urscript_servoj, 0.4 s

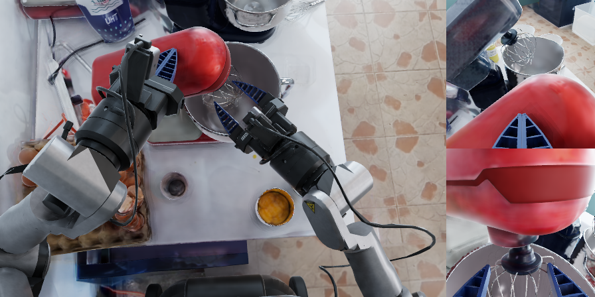R joints -5 -22 13 -123 138 -37 52, 462 -50 273, 77 61 -21, 64 -71 30, 52. L joints -41 39 -21 -131 -155 -75 -121, 496 49 396, 82 -43 -38, -46 -89 0, 0. Camera 188 -21 1005, 22 -1 -98, -7 -100 0
servoj([-0.0957, -0.3850, 0.2199, -2.1411, 2.4116, -0.6517, 0.9055]) # right
rq_move(125) # right
servoj([-0.7163, 0.6723, -0.3672, -2.2933, -2.7044, -1.3032, -2.1203]) # left
rq_move(255) # left

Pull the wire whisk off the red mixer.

servoj([-0.1765, -0.3485, 0.2428, -2.0420, 2.4363, -0.6360, 0.9050]) # right
rq_move(126) # right
servoj([-0.7122, 0.6698, -0.3783, -2.2907, -2.7102, -1.3018, -2.1211]) # left
